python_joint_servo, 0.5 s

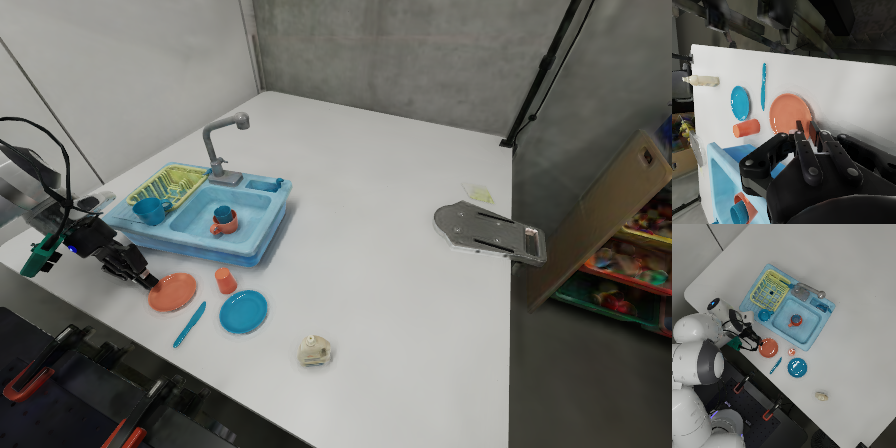R joints 49 47 -10 -125 -35 138 63, 362 154 29, 0 -65 -76, -18 75 -64, 17. Camera 203 -357 563, 65 27 -71, 40 -92 1
arm.servo_j([0.852, 0.822, -0.173, -2.187, -0.605, 2.407, 1.106])
arm.gripper.move(0.017)

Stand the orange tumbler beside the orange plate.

arm.servo_j([0.625, 0.572, -0.313, -2.490, -0.778, 2.880, 0.954])
arm.gripper.move(0.046)
